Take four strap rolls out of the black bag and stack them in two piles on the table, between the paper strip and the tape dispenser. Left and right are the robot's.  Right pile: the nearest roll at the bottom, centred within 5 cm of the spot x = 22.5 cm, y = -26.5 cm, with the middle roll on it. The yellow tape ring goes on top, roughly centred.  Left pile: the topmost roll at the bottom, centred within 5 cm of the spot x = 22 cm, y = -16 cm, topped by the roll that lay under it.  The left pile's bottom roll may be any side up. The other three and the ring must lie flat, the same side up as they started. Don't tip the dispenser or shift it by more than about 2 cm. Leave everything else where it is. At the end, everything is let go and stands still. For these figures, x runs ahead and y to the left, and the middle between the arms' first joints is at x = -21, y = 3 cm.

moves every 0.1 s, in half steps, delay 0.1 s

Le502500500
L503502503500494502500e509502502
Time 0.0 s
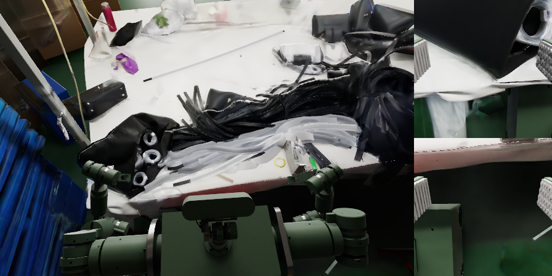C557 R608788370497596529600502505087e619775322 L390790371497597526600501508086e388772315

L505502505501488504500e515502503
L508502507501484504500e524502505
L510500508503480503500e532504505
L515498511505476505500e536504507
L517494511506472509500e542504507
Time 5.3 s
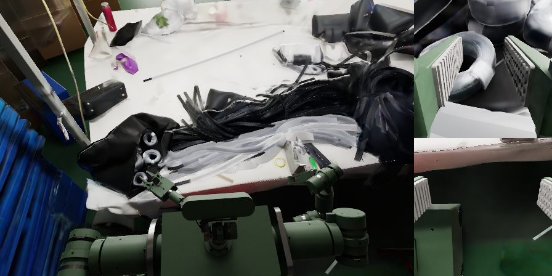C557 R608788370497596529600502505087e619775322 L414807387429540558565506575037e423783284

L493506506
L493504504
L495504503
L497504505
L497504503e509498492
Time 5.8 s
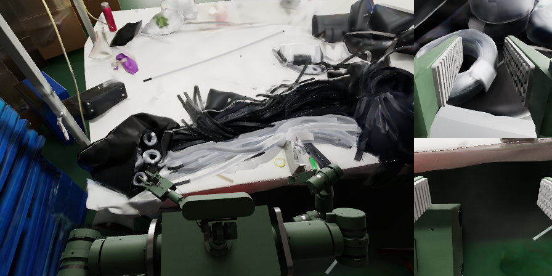C557 R608788370497596529600502505087e619775322 L413808388429540558565506576037e423783283

L497504503e508498490
L496504501
L497502503
L498502502
L498502502
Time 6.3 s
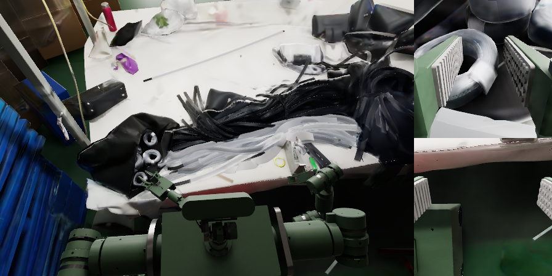C557 R608788370497596529600502505087e619775322 L412809388429540558565506576037e424783283

L497504503
L497504503
L497502503
L497502503
L497502503
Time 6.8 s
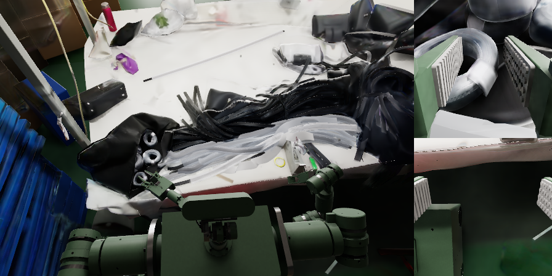C557 R608788370497596529600502505087e619775322 L411810389429540558565506576037e424783283

L497502503
hold
hold
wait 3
L500500500500500500463
L500500500500500500463
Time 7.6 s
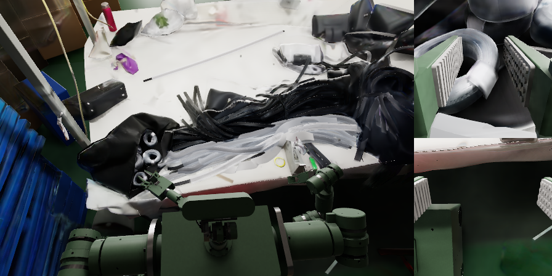C557 R608788370497596529600502505087e619775322 L410810389429540558565506576032e423783283

L500500500500500500474
L500502500500500500483
L500500500500500500483
L500500500500500500483
L504492501
L510484500
L516482501
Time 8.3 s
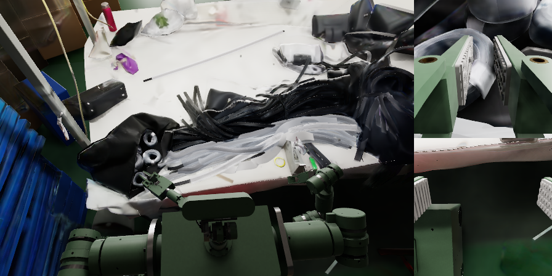C557 R608788370497596529600502505087e619775322 L411809389429540558565506576018e424783283

L517484502
L515488503
L513492501
L513494501
L511494502
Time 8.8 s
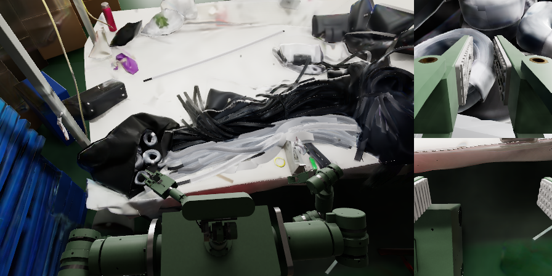C557 R608788370497596529600502505087e619775322 L415806390429540558565506576018e427782285

L513490501
L517488502
L513482501
L504478501
L500486500
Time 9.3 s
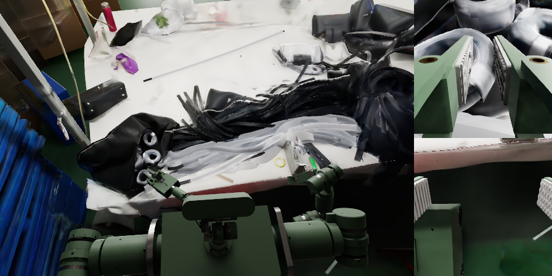C557 R608788370497596529600502505087e619775322 L418803390429540558565506575018e429781286

L500496500
hold
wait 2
L512498510500502498490e504498507
L546492531494512489490e509492525
L590480556488526480490e518486545
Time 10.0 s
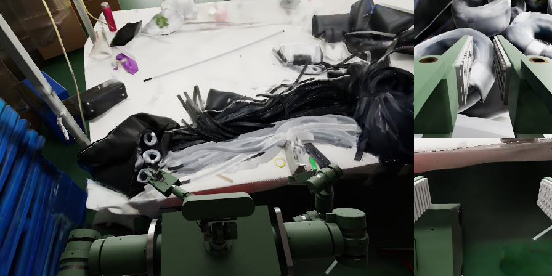C557 R608788370497596529600502505087e619775322 L420801392431542559567506574017e431780288

L632462574486538474490e526476562
L670440576486550474490e530468573
L694416567489560476490e532462575
L698400547494564481490e531458569
L683398524499560486490e527460560
